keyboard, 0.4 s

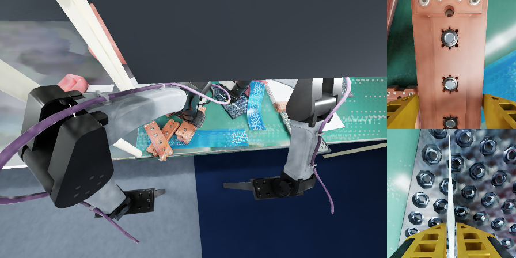R 240 534 441, -9 99 7, 67 1 74, 5. L 14 470 272, 11 97 23, 88 1 -47, 60. Camera 557, 4 90 43, 100 -5 0

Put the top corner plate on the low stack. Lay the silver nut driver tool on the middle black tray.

R> x5 L> d1 f10 w3 x41
